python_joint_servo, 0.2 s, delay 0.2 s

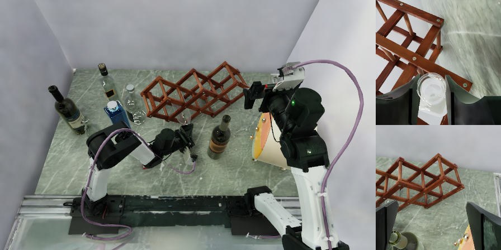R joints 10 49 77 -35 0 0, 267 -257 421, 98 17 -11, 17 -99 0, 87. L joints -51 116 40 59 4 98, 328 -59 65, 56 -78 -28, -8 29 -95, 29. Camera -191 -10 947, 52 -4 -85, 0 -100 4
right.servo_j([0.173, 0.860, 1.346, -0.610, 0.001, -0.004])
right.gripper.move(0.087)
left.servo_j([-0.897, 2.024, 0.695, 1.031, 0.068, 1.702])
left.gripper.move(0.029)

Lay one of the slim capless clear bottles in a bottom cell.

left.servo_j([-0.892, 2.073, 0.710, 0.968, 0.067, 1.654])
left.gripper.move(0.000)
